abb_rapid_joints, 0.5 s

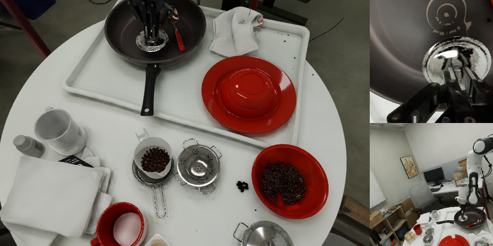R joints -26 37 11 -132 -25 183 -4, 554 -71 75, 26 6 -96, -21 98 0, 16. Camera 970 306 584, -38 -25 -89, -53 85 -1
MoveAbsJ [-25.7,36.7,11.3,-132.3,-24.7,182.7,-4.0], vmax, fine, tool0;
g_MoveTo 16.2;

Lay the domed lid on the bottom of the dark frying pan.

MoveAbsJ [-23.6,40.3,9.1,-130.4,-24.7,184.6,-3.5], vmax, fine, tool0;
g_MoveTo 0.1;
